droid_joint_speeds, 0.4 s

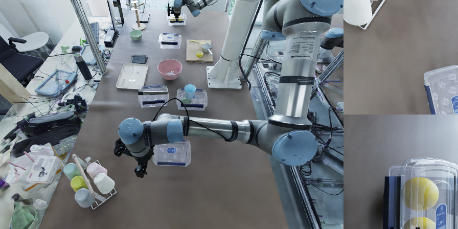R joints 54 -104 101 -82 94 34, 400 -815 84, 3 -61 -79, 4 -79 61, 29. L joints -94 -93 -91 -77 -137 22, 486 843 251, -6 -3 -100, -23 -97 5, 88. Camera 368 1123 1015, 3 -59 -81, -100 -4 0

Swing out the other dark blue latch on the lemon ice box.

[-0.14, 0.06, -0.03, -0.19, -0.24, 0.13, 0.68, 0.00, 0.00, 0.00, 0.00, 0.00, 0.00, 0.00]
